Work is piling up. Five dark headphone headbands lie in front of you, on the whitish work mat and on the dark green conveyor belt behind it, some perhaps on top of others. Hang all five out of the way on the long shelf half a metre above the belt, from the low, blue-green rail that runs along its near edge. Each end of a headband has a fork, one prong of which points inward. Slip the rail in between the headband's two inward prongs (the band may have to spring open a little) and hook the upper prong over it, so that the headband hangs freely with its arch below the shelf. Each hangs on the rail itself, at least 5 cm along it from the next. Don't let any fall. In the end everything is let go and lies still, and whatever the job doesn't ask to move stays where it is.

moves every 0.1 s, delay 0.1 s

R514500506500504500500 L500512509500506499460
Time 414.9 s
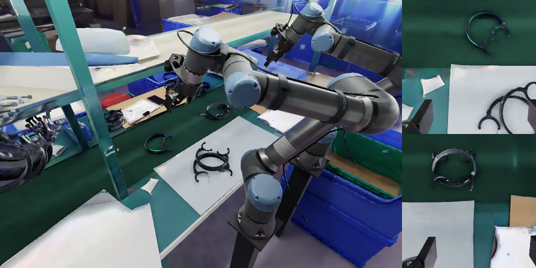C539 R591608530468588536572498570088 L479608422468588536572498570087

R528500511500509500500 L500524518500513498460
R551500519499516500500 L499543531501523497460
R562500523499519500500 L499553538501527497470
R572501526500522500500 L499561544502531496487
R572500525500522500500 L500561544502531496495
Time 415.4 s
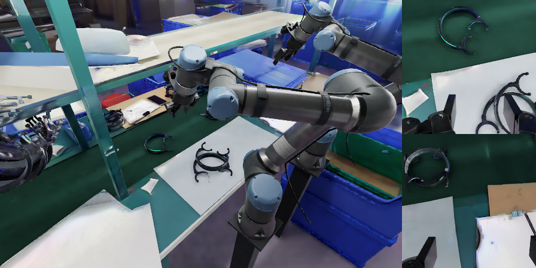C539 R606608536474588540582498557088 L479621431479588543586495551047

R566500522500521500500 L500562544502532496500
R559499520500519500500 L500562544502532497500
R543499515501514500500 L500562545502532497500
R534499512501511500500 L500561545502532497500
R517500506500506500500 L499560546502533497500
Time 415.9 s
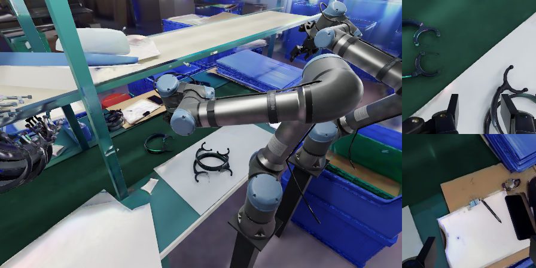C539 R636608546488588547596498528088 L479652453510587548599489499042

R507500503 L497559547501534498500
L493557549500535498500
L490554551498536498500
L483552550498537497500
L479551550499538497500
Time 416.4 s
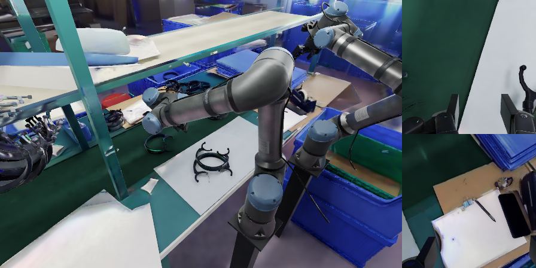C539 R639608547490588547597498524088 L477675473535586537587486452042

L467548544503536496500
L458544541506535494500
L443531527512527495500
L435520519515521496500
L436506509514510499500
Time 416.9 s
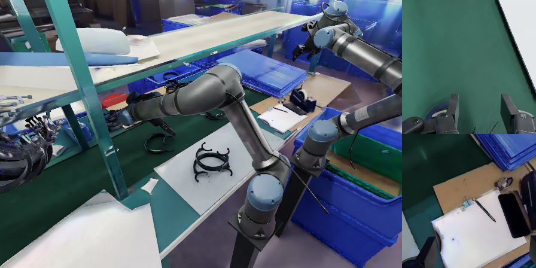C539 R639608547490588547597498524088 L458696493556581518545488412042

L441498509510505501500
L458498510505501502500
L469502513
L486504509
L494502504
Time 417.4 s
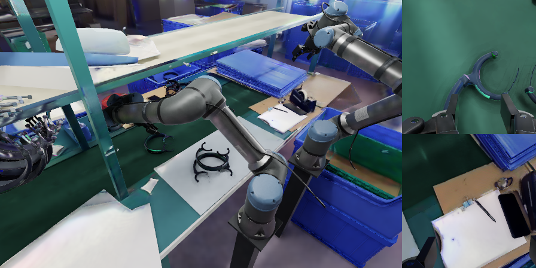C539 R639608547490588547597498524088 L437696497557579523539499408042

hold
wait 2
L497502509
L495503518501500500500
L494510523
L495516520
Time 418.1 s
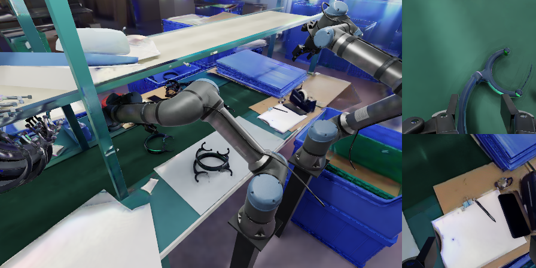C539 R639608547490588547597498524088 L435697502557579524539500408042

L497520512
L499520506
L501519501
L501519501
L501518501
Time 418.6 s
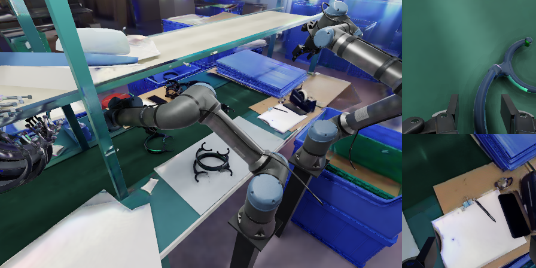C539 R639608547490588547597498524088 L434705506557579524539500408042

L501517501
L501511500500500500460
L501505500500500500460
L501501500500500500460
L500501500500500500474
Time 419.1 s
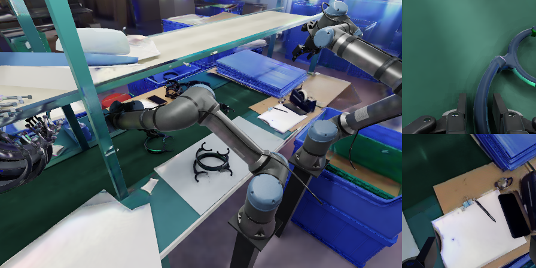C539 R639608547490588547597498524088 L434710506557579524539500408020

L500501500500500500486
L500500500500500500486
L500496500500500500486
L500492501
L503482498
L505472495
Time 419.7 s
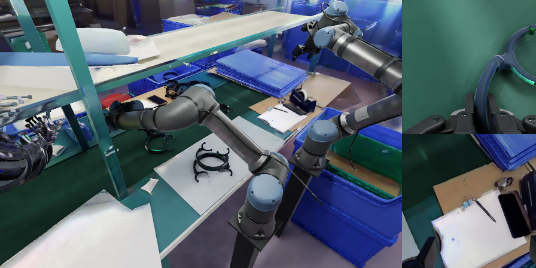C539 R639608547490588547597498524088 L434710506557579524539500408014

L514470485
L520475478
L515486482
L506492492
L498498499
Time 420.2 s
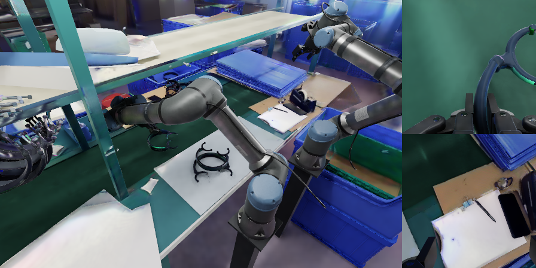C539 R639608547490588547597498524088 L440699500557579524539500408014

hold
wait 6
L515495504504500499490
L529490507507501498490
L551480514514505501490
L560474519518508506490
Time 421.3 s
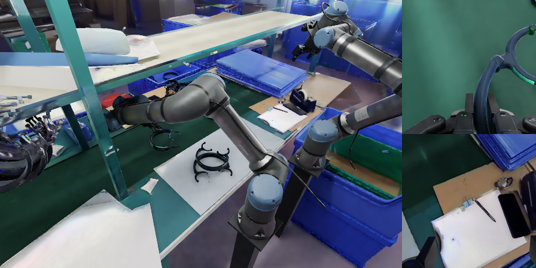C539 R639608547490588547597498524088 L446697501558577528538505408014

L566465524522516516490
L563461526522520524490
L563460524520526532490
L565463520518526534490
L569469515517527536490
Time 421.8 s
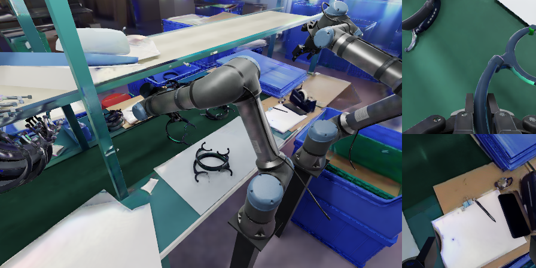C539 R639608547490588547597498524088 L474681511542582538503541409014

L572473513518527536490
L574476510518527537490
L574477509518526536490
L573474507516525536490
L571470506514525536490
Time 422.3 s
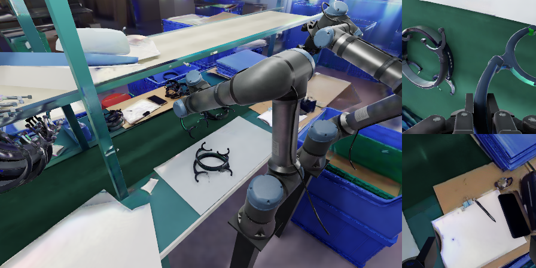C539 R639608547490588547597498524088 L506668517511585551441547434014

L569465505512524537490
L569464505512523538490
L569462505512522537490
L569462504511522537490
L569461504511521537490
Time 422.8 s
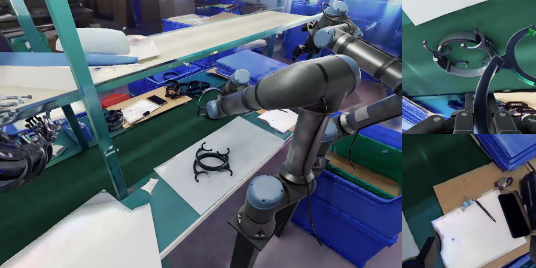C539 R639608547490588547597498524088 L534654519488574567407515466014

L568461504511520537490
L568460505511520537490
L568461505510519537490
L568461507511519537490
L567459509511519537490
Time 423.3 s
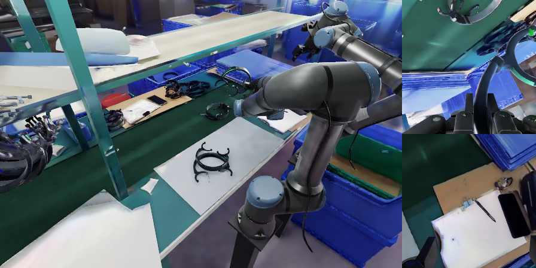C539 R639608547490588547597498524088 L568633521475546585410456497014

L564457515511519537490
L563456519510519538490
L552456534509519536490
L543456544507520534490
L527463560503519528490
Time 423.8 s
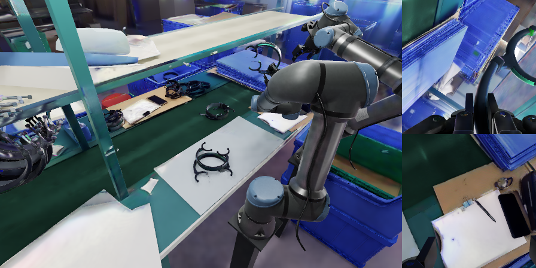C539 R639608547490588547597498524088 L594613531484518597450414508014

L517470567500519524490
L509482566499514519490
L508488558500511516490
L499497540500505510490
L489499528499503505490
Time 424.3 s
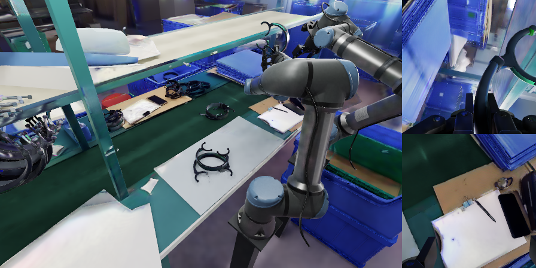C539 R639608547490588547597498524088 L601601556502514599482403514014

L489503512
L495503506
L501503501
L501503501
hold
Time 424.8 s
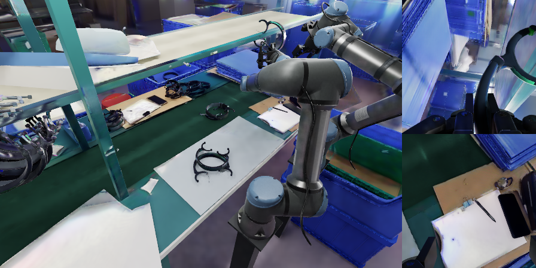C539 R639608547490588547597498524088 L598601563504515599487402515014

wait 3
L495499504501499499490
L490499508
L487499510
L489500509501499500490
L491501507
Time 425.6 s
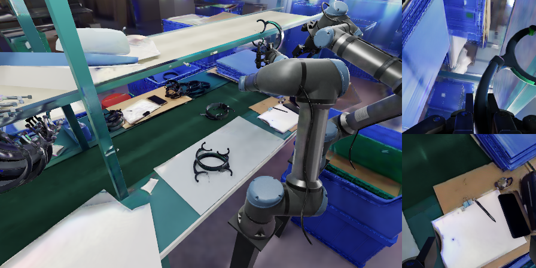C539 R639608547490588547597498524088 L596601565503514599486402514014

L492501506501499501490
L492504505
L494507504
L494509504501500502490
L494509504502500503490
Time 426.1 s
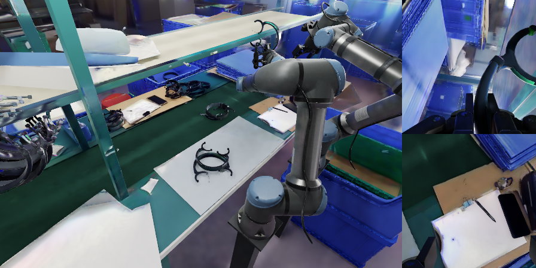C539 R639608547490588547597498524088 L593602568502513599487402513014

L492508506503500504490
L490506507504500505490
L487505510506500507490
L486503512508499510490
L481503516511499513490
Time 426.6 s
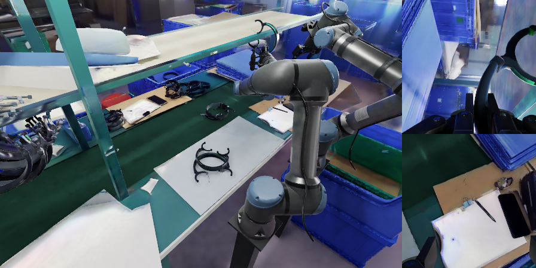C539 R639608547490588547597498524088 L589605571502506600495400506014

L478502518514499516490
L476502519514500516490
L478502518512500514490
L482501514506500508490
L485500512503500504490
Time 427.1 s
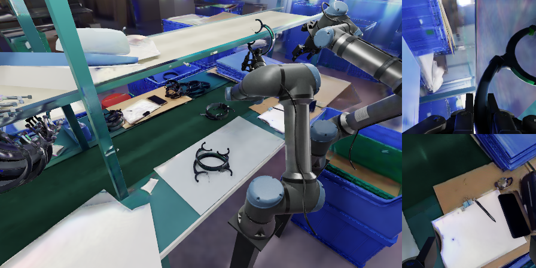C539 R639608547490588547597498524088 L581606579502487599517402487014

L492500506
L495501503
hold
hold
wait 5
L500499500500500500528
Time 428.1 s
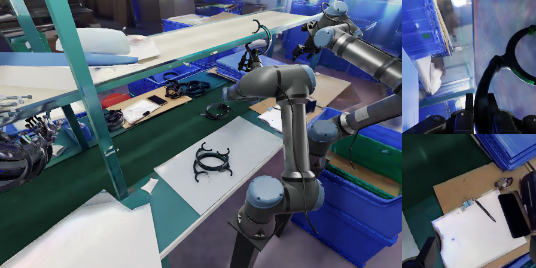C539 R639608547490588547597498524088 L578606581502486599519403485014

L500499500500500500529
L500499500500500500528
L500499500500500500519
L500499500500500500506
hold
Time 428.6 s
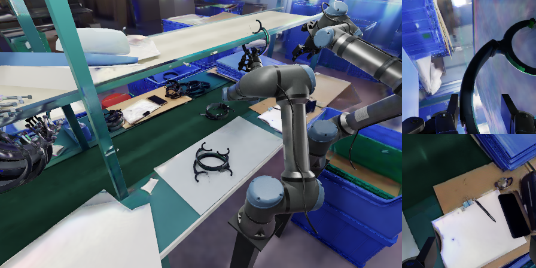C539 R639608547490588547597498524088 L578606581502486599519403485042

hold
L493501486
L486502473
L475505452499498496500
L469507443497497492500
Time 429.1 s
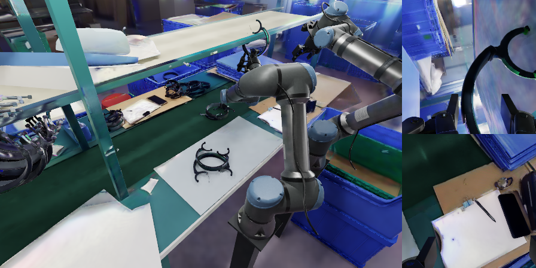C539 R639608547490588547597498524088 L574606575502486599519403486042

L464511434493493481500
L463515435490490473500
L463520435487486464500
L463523436486484460500
L465525437486482458500
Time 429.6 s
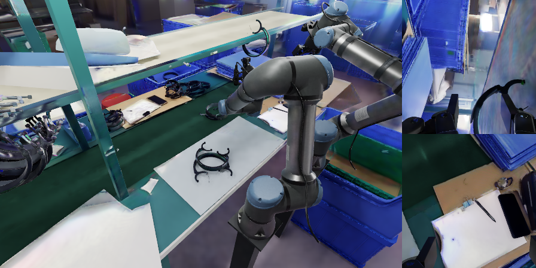C539 R639608547490588547597498524088 L560612549488499599489401498042

L466526439486480457500
L468528440487479458500
L469527440488478458500
L470529439490476458500
L471528439490475458500
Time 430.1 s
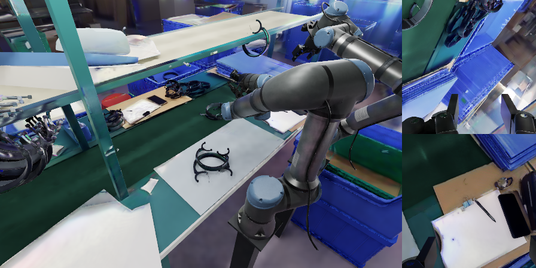C539 R639608547490588547597498524088 L543625518469538587425434502042

L473530439490474459500
L474529440490474460500
L475530440490472461500
L476529440490471461500
L478529441490469461500
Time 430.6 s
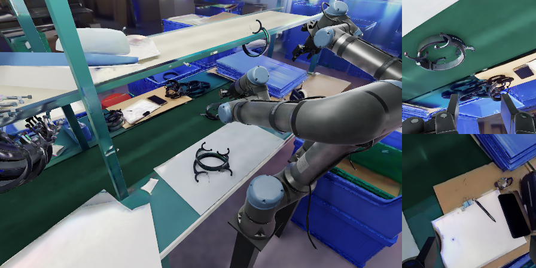C539 R639608547490588547597498524088 L532636494471568567405484475042

L479528441490469462500
L481527442490468462500
L481526442491468463500
L482526443491466463500
L482526443491467464500
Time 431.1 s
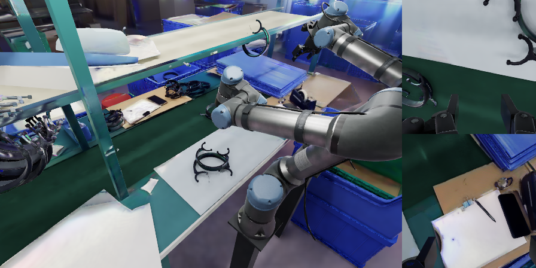C539 R639608547490588547597498524088 L522650464495590543439531427042

L484526443490466463500
L484525444491466463500
L486525445491466463500
L487526446492466463500
L491528449492467463500
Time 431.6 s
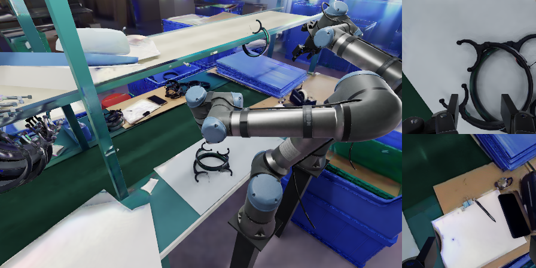C539 R639608547490588547597498524088 L515662439528589535506535407042

L494531452493466463500
L504538467494471468500
L512544479495475472500
L519540498497486483500
L518531507499493491500
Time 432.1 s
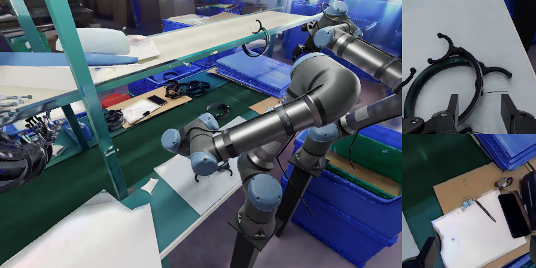C539 R639608547490588547597498524088 L516678422551572546559509420042

L511516509
L505507504
hold
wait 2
L507509506499499501500
L513518511
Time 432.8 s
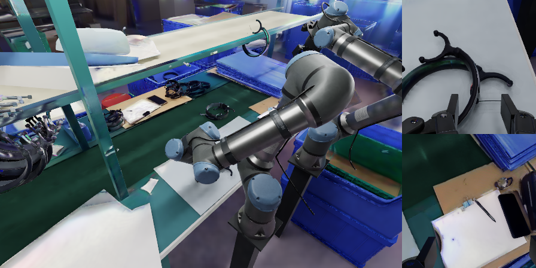C539 R639608547490588547597498524088 L519684425553570548562506422042

L520527517498498501500
L522530519498499501500
L520526517
L516521514
L511515510
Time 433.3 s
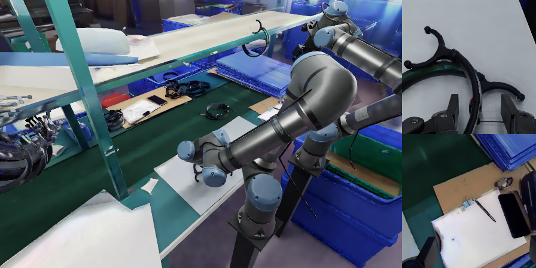C539 R639608547490588547597498524088 L527695432551573547563506423042

L510515510
L509512508
L508511507
L505506504500500500460
L503503502500500500460
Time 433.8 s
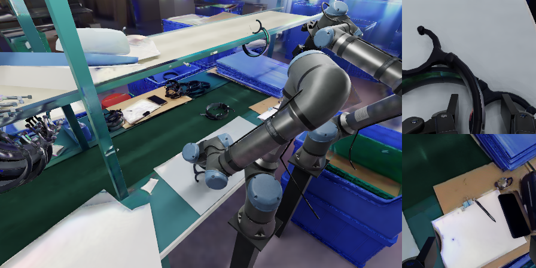C539 R639608547490588547597498524088 L531701435551573547563506423042

L501501501500500500460
L501501500500500500474
L500501500500500500488
L501498499500500500488
L500496500500500500488
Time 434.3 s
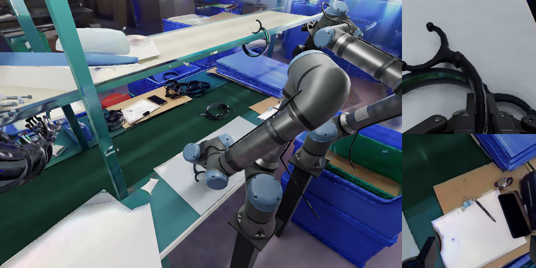C539 R639608547490588547597498524088 L532701435550573547563506423012

L501491500
L499480500
L500470500
L499464500
L499464500
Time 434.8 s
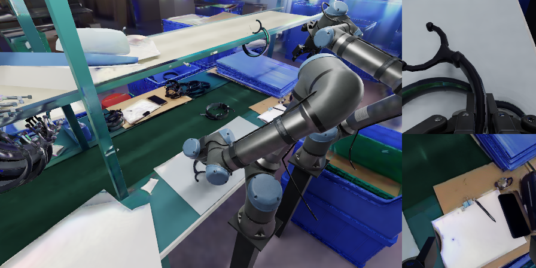C539 R639608547490588547597498524088 L532693435551572547563505423012

L499477500
L499490500
hold
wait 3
L495486498496499506490
L490472497492497512490
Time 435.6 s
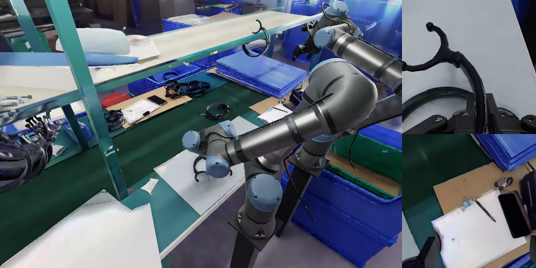C539 R639608547490588547597498524088 L532686435550573547564506423012

L482450494486495521490
L479439491484493526490
L477428489483491530490
L478427488484490531490
L478426487486490531490
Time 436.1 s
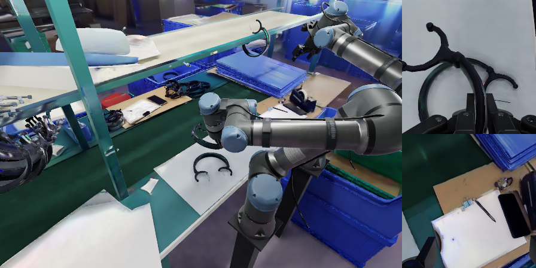C539 R639608547490588547597498524088 L523662432516594531568513428012

L479426485487490531490
L479425485489490531490
L479425485489490531490
L478424485491491532490
L478425485492491532490
